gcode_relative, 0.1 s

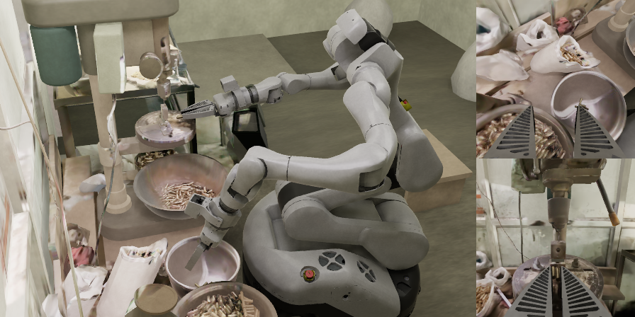R 533 -206 419, 97 20 -14, 20 -98 0, 15. L 529 365 272, 39 -18 -90, -42 -91 -1, 78. Camera 532 1568 1433, -9 -82 -56, -99 11 0

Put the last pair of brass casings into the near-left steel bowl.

T1 G91 G1 X-1.0 Y1.2 Z-0.7 A-0.1 B0.1 C0.2 S10.8
T2 G91 G1 X0.0 Y0.0 Z0.0 A0.0 B0.0 C0.0 S80.5
